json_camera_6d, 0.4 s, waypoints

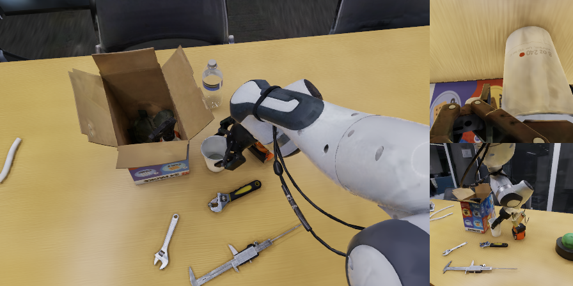R 2 27 884, -62 41 68, 8 88 -46, 88. Camera 866, 0 -46 -89
{"arm": {"position": [0.002, 0.027, 0.884], "rotation": [0.784, 0.231, 0.576, 0.078, 0.884, -0.461], "gripper": 0.088}}

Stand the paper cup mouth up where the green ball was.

{"arm": {"position": [0.044, 0.013, 0.827], "rotation": [0.789, 0.233, 0.569, 0.073, 0.884, -0.462], "gripper": 0.088}}
